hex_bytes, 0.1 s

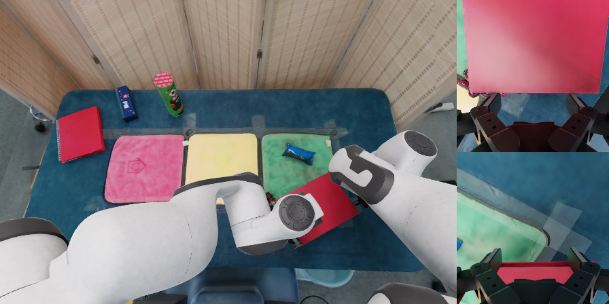R 358 804 213, -9 100 -4, 46 0 -89, 85. L 138 808 103, 8 100 5, 46 1 -89, 85. Camera 881, -4 91 41, 100 4 0

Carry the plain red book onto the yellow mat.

7B179680D7FB7FE83A0037AC7677F27F7806833002
